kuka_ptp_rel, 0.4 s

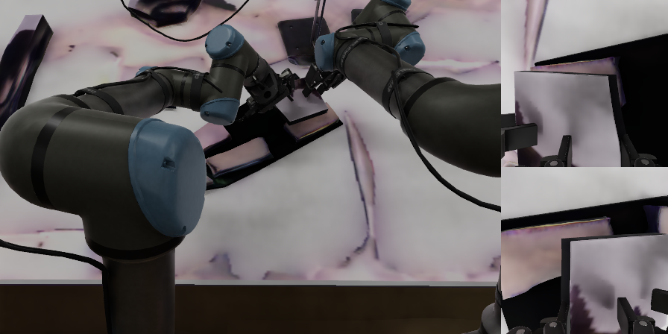R joints -78 -127 -78 -65 120 -192, 694 -162 108, -13 49 -86, -38 78 50, 44. L joints -102 -122 -93 -34 66 139, 658 -76 109, 20 -46 -86, -35 79 -50, 44. Camera 1 -1 862, 51 1 -86, 1 -100 -1

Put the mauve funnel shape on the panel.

R: PTP_REL {A1 -0.44, A2 -3.66, A3 4.59, A4 -1.27, A5 0.35, A6 -1.37}
R: GRIP(44.0)
L: PTP_REL {A1 0.32, A2 -3.04, A3 3.34, A4 -0.21, A5 0.11, A6 -0.21}
L: GRIP(44.0)
